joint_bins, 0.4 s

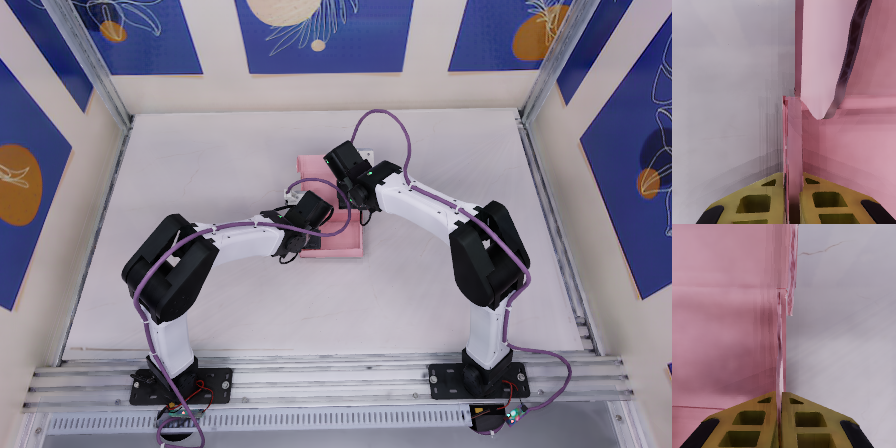R joints 38 109 84 -38 20 33, 403 -72 107, 55 -1 -84, 1 -100 2, 1. L joints -42 107 62 -18 -20 -36, 348 67 27, 54 -2 -84, -2 -100 1, 6. Camera -179 -11 955, 51 -1 -86, -2 -100 0

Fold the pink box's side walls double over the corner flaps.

128 128 127 129 129 127 0 128 128 128 128 128 128 0
